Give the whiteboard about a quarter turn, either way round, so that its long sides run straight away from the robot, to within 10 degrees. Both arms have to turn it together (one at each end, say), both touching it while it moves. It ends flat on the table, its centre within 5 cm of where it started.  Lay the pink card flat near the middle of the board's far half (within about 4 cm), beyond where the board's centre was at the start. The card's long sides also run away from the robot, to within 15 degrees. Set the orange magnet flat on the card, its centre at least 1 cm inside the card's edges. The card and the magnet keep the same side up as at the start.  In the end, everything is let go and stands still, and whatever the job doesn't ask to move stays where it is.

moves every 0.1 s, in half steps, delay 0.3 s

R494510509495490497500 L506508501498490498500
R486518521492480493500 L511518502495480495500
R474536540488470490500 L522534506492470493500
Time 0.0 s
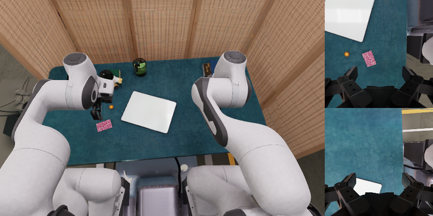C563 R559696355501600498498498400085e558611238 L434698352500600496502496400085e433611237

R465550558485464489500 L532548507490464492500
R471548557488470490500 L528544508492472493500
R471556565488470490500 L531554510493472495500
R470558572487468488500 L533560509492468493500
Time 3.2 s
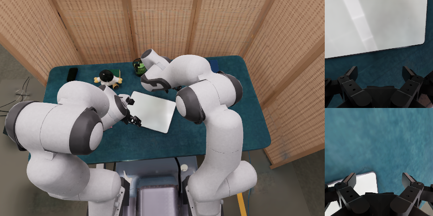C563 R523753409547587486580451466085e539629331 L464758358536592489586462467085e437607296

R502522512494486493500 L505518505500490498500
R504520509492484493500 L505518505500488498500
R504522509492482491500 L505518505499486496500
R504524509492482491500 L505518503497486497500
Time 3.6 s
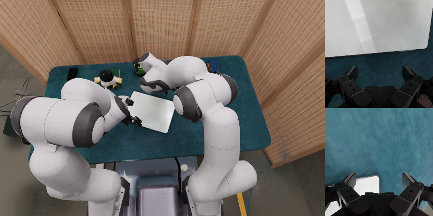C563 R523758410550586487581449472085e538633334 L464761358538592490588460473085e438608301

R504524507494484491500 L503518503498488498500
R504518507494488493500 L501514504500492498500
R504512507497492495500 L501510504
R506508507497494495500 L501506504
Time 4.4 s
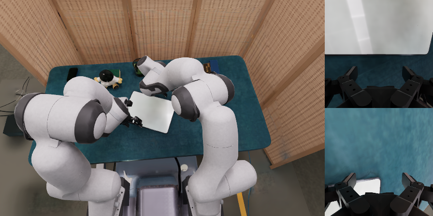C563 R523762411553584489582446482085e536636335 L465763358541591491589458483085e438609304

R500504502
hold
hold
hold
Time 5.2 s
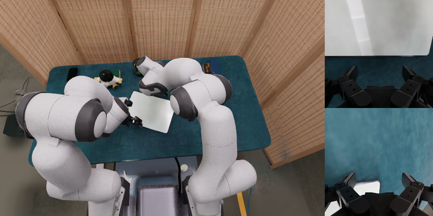C563 R523763412555582489581443484085e535637336 L465764359541591492589458483085e438610305

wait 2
R503506497 L500508500
R503514497 L502518502
R503522497 L503524503
R503528497 L505530503
R502530498 L503530503
R500528500 L503526503
R498526502 L501522504
R497522505 L501518504
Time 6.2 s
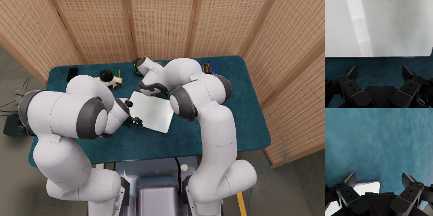C563 R524764411556582488581443484085e535638337 L465767359541591492589458483085e438611307

R497520505505504503500 L499516506500504500500
R498518502505506505500 L497514507500508500500
R501516494507512505500 L492512512500512500500
R505516487507518505500 L487510515500516500500
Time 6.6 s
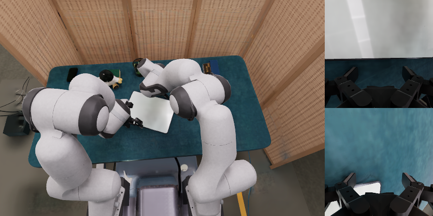C563 R525766410556581487580442485085e535639337 L465769359541591492589458483085e438612310

R511516473505524505500 L478508521498522500500
R516516462503530505500 L472506524498526500500
R521516453503534503500 L470506525498528498500
R525514444501536504500 L470506525496530499500
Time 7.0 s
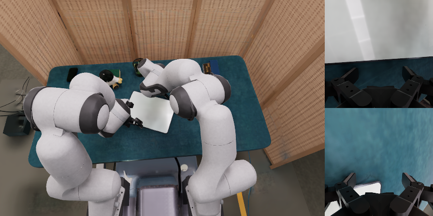C563 R525766410556581486579442482085e535639337 L465770360541591491588458478085e438613311

R524510438501536504500 L470506525496530499500
R521504434500536502500 L469506527498532500500
R516500431500536502500 L471506529498532500500
R512498430500536502500 L473506528498532500500
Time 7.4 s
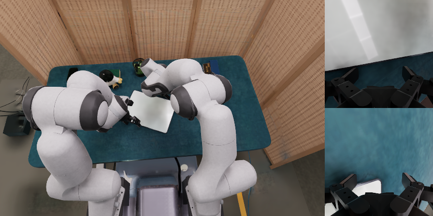C563 R527768407553582480577443471085e536639338 L462770363539591486585459466085e437614313

R509496429500536502500 L474508530496530499500
R509496427501536504500 L474508530496532499500
R505498425501536504500 L474508532496532501500
R503498426501536504500 L476508534496532501500
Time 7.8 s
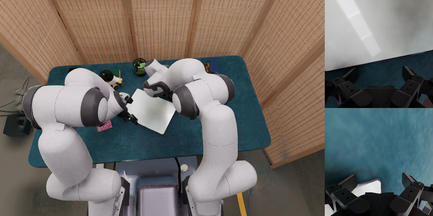C563 R529769401550582473572443460085e538637337 L458770367536591481579459454085e436616315

R501498426500536502500 L478508533496532501500
R499500427501536504500 L478508533496532501500
R495500427501536504500 L480508533496532501500
R493500428501536504500 L480508533496532501500
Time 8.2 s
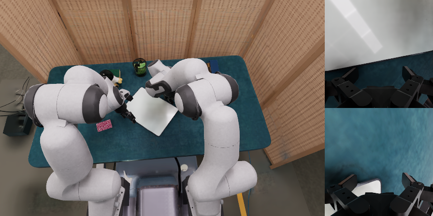C563 R531768394546582466565443450085e540635336 L456770371533591476571459443085e435617318

R491502428501536504500 L482508532497532503500
R487502429503536503500 L483508534497532503500
R485502432503536503500 L483508534497532503500
R482504432503536503500 L485508534495532503500
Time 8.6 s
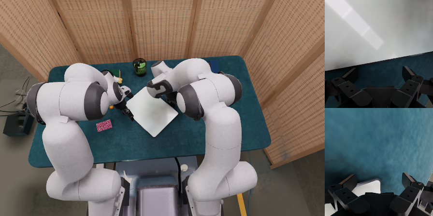C563 R531768387540582459557442441085e541633334 L454770376530591471562459433085e435620321

R480504435505534505500 L485508534495534503500
R478504435505536505500 L487510535497534503500
R476504436505536505500 L489510535497534505500
R474504436505536505500 L491510535497532505500
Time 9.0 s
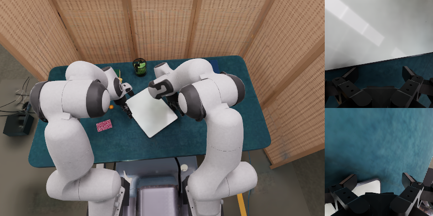C563 R531768380534581453547442434085e542630332 L452770381526591467552459425085e435622324

R473502438505536503500 L493510534495532505500
R471502439505536503500 L493508534495532505500
R467502440505536503500 L495510536495534505500
R467504442505536505500 L495510536497534505500
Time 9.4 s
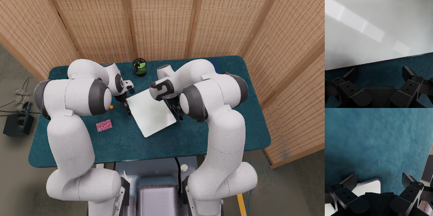C563 R529768373527581449537442428085e543628330 L451770386521591464540459418085e435625328

R465504442505536505500 L497510535497534507500
R464502444505536505500 L497510533497534507500
R462502447505536503500 L498508531495532507500
R465502452505532503500 L500508527495528505500
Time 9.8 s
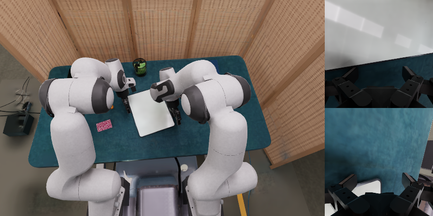C563 R526768367520581445526442423085e544626328 L452770391516591462528459413085e436628331

R469502460505528503500 L499508523495524505500
R475502469505522503500 L497510515497518507500
R476502472507520503500 L497510513497516507500
R476502474506520501500 L496508511497516507500
